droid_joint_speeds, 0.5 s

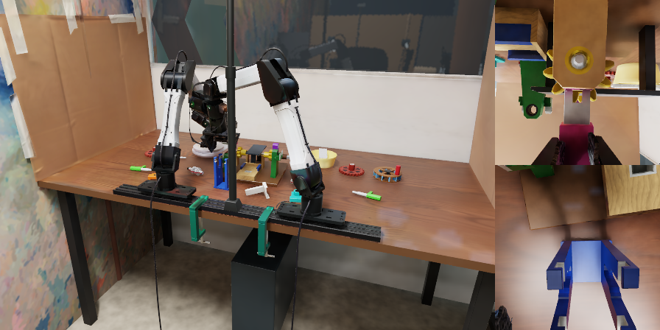R joints 71 112 95 -67 14 73, 168 113 143, 26 1 -97, -5 -100 -2, 79. L joints 7 116 79 -61 59 -82, 361 149 123, 4 -85 -52, 100 6 -2, 17. Camera -982 -405 575, 88 32 -36, 34 -94 0

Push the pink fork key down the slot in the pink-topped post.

[0.00, 0.00, 0.00, 0.00, 0.00, 0.00, 0.15, 0.00, 0.01, 0.00, 0.00, 0.00, 0.01, 1.00]
